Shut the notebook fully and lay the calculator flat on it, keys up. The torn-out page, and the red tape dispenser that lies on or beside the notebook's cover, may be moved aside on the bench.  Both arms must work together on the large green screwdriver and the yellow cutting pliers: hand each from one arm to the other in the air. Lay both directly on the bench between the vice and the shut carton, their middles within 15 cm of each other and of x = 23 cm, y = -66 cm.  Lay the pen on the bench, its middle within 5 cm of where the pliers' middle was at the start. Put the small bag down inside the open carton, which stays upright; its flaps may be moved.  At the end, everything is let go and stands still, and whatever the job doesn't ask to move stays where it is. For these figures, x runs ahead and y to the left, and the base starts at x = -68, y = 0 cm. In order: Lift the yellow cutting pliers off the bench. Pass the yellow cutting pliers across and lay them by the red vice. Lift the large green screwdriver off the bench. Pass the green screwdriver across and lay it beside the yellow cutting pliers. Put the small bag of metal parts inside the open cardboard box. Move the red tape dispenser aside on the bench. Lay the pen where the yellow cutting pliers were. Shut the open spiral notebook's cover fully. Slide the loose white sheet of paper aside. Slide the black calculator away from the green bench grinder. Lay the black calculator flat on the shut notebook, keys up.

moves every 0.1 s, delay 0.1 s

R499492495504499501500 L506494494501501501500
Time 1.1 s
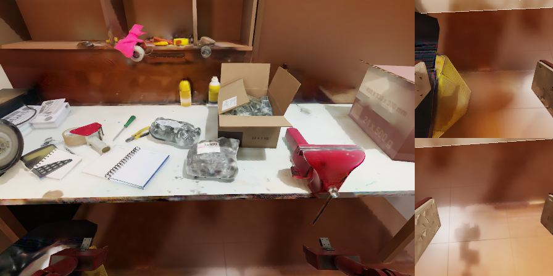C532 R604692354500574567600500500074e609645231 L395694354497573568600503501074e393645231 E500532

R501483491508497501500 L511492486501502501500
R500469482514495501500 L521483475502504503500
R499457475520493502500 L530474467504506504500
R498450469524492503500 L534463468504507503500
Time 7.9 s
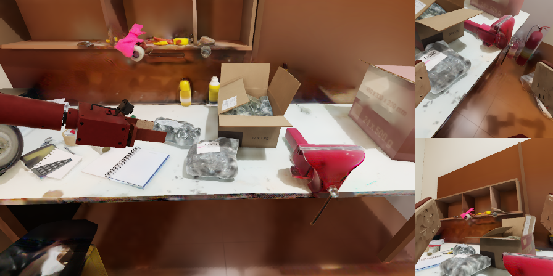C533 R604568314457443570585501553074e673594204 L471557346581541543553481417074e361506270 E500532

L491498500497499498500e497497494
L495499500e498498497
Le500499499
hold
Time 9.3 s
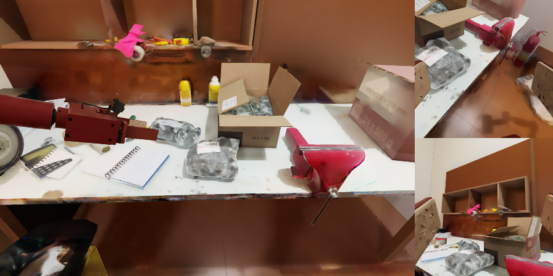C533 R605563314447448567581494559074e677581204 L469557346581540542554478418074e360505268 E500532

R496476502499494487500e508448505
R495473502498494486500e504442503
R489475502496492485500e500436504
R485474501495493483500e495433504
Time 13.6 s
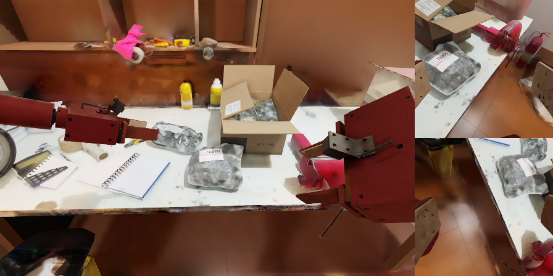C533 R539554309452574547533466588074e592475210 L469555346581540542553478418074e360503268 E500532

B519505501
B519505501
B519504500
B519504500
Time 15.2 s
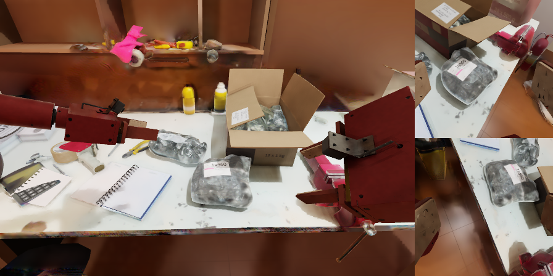C532 R541556308452574547533466588074e594477209 L471557345581540542553478418074e362505268 E500532

B519505501
B519504501
B519504500
B519504500
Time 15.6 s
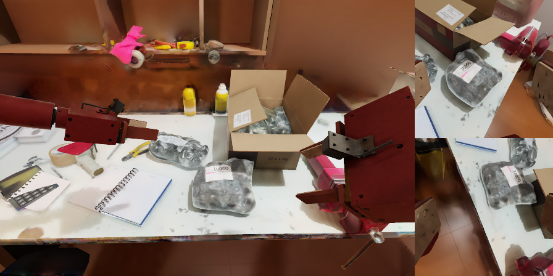C533 R538556313451574546532466589074e592477214 L467557348581540543554478419074e359504269 E500532

B519505501
B519505501
B519505501
B519505501
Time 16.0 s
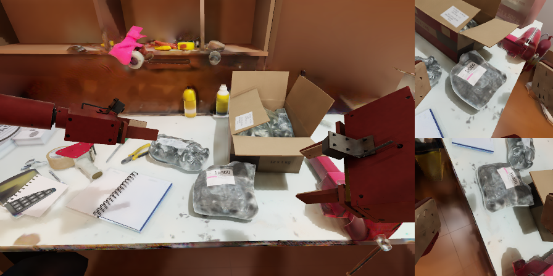C533 R540551312451574546531466589074e595472214 L469552348580540544555478419074e362499268 E500532

B519504501
B519504501
B519504500
B519505501
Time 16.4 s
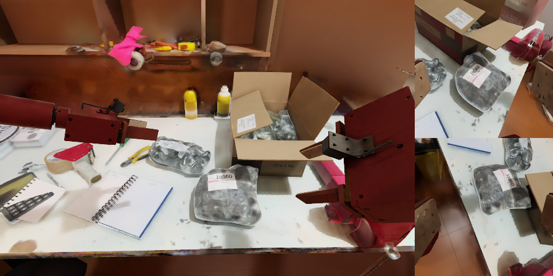C532 R539554311452574547533466588074e592475212 L469555347581540542553478418074e360503270 E500532

B519505501
B519505501
B519505501
B519504501
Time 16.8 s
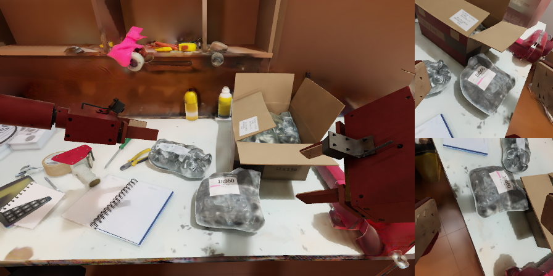C532 R537555309451574547533466588074e591476210 L467555345581540542553478418074e358503267 E500532

B519504501
B519504501
B519505501
B519505500
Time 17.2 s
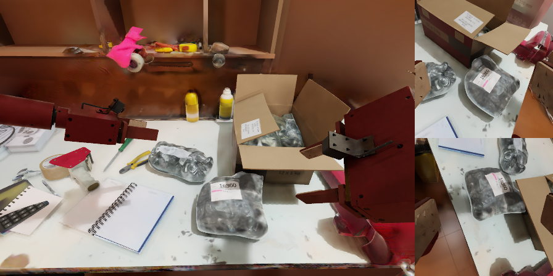C533 R539555310451574546533466588074e593476211 L469556346581540543554478418074e360504268 E500532

B519505500
B519505501
B519505501
B519504501
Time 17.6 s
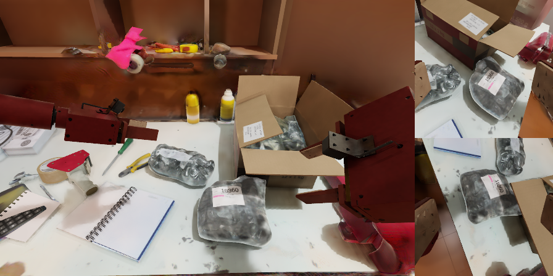C532 R535550311451574546533466588074e589471212 L465551347581540543554478419074e356499269 E500532

B519504501
B519504501
B519505501
B519505501
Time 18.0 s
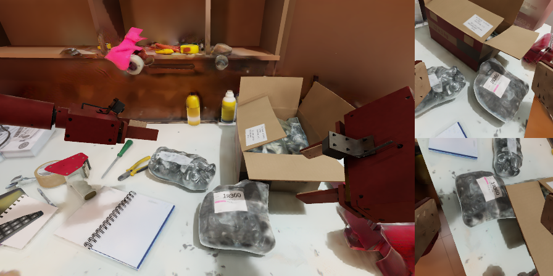C533 R540557314451574546532466588074e594478215 L470558350581540543554478419074e361505271 E500532

B519505501
B519505500
B519504500
B519504501
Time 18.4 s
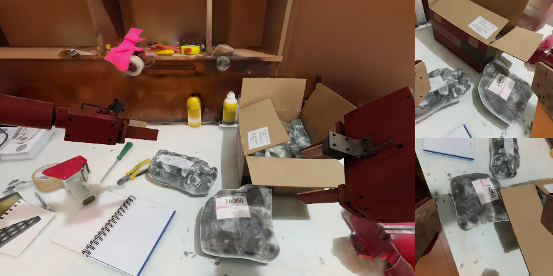C533 R536558305452574547533466588074e589479206 L466559341581540542553478418074e357507264 E500532

B520504501
B520505501
B520505501
B519505501
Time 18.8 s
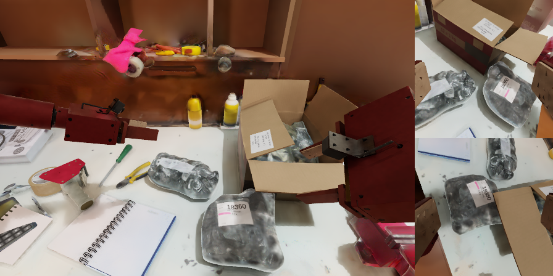C533 R539555309452574547534466588074e591476210 L470556346582540541552478418074e360504270 E500532

B519505501
B519504501
B519504501
B519504501
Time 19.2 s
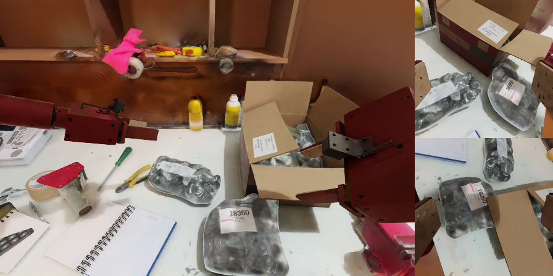C533 R543556313452574547533466588074e596478214 L473557350581540542553478418074e364505272 E500532

B519505500
B519505500
B519505501
B519505501
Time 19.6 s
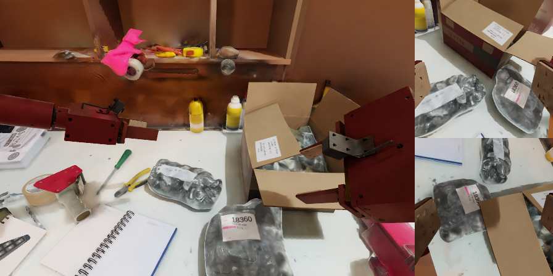C533 R537555309451574547533466588074e591476210 L467556345581540542553478418074e358504268 E500532

B519504501
B519504501
B519504501
B519505500
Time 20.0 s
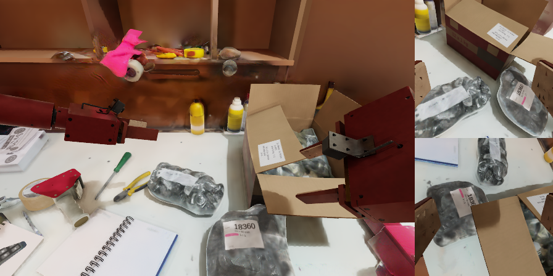C532 R539553310451574546533466588074e593474211 L469554346581540542553478418074e360502268 E500532

B519505500
B519505501
B519505501
B519505501
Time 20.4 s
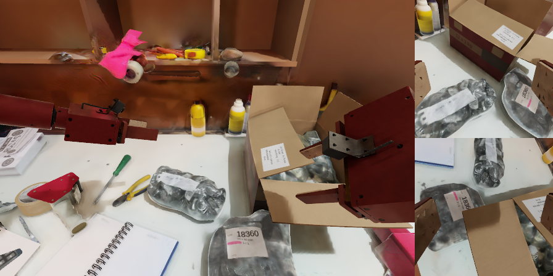C532 R538550311452574547534466588074e591471211 L468551347581540542553478418074e359499271 E500532

B519504501
B519504501
B519504501
B519505500
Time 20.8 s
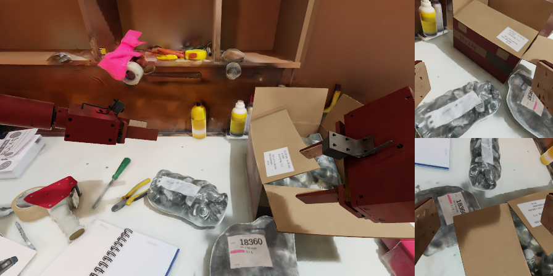C532 R536553308452574547534466588074e588474209 L467554346582540541552478417074e357502270 E500532

B519505501
B519505501
B519505500
B519504500
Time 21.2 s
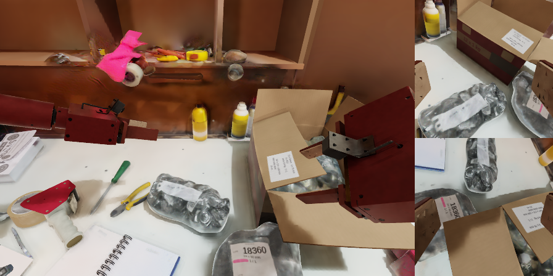C533 R543555307452574547533466588074e596476207 L474556343581540542553478418074e364504266 E500532

B519504501
B519504501
B519505501
B520505501
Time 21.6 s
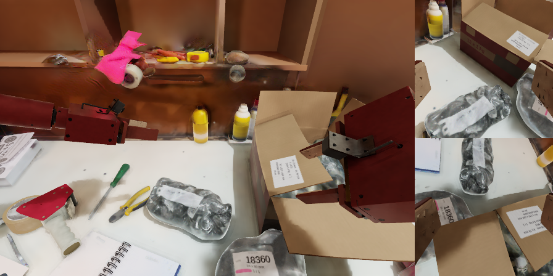C532 R537553310451574546532466588074e591475211 L467554346581540543554478419074e358502267 E500532

B515504501
B510503500
B505502500
hold
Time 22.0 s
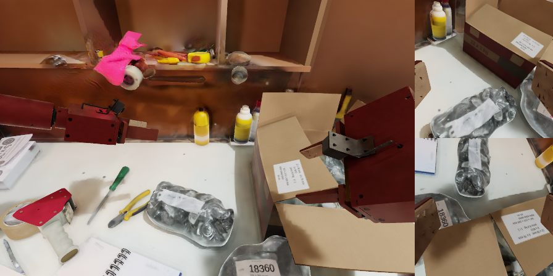C532 R536553310451574546533466588074e590475211 L466554346581540543554478419074e358502268 E500532

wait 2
L495508500498499503500
L490515500496498506500
L481527499494496512500
L475538498492495516500
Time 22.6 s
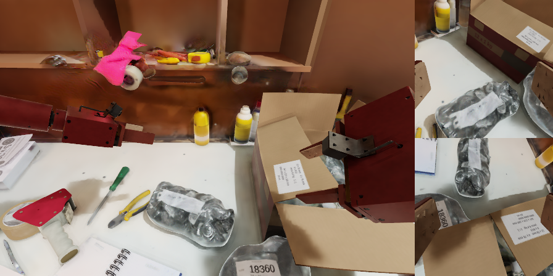C532 R536553310451574546533466588074e590475211 L461561346575550543559478422074e364496265 E500532

L469546498490494520500
L465551498489494522500
L464552498489494523500e560482501
L464553498488493523500
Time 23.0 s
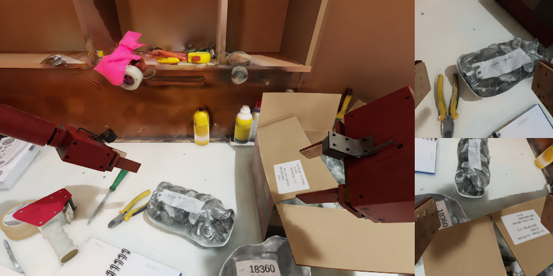C532 R536553310451574546533466588074e590475211 L449579345556573539570484430074e383486263 E500532

L466555498489493523500
L467556499489494522500
L479553502492496516500
L491550506495498510500
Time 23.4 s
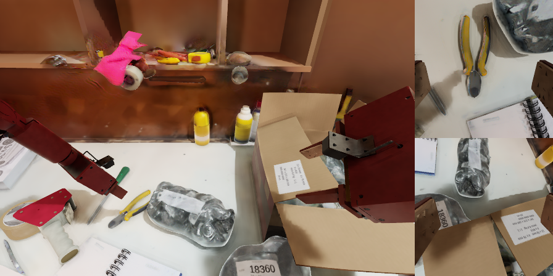C532 R536553310451574546533466588074e590475211 L434604345524593529579499439074e408488270 E500532

L499537506497499504500e506520525
L503525505
L502512503
L500504500
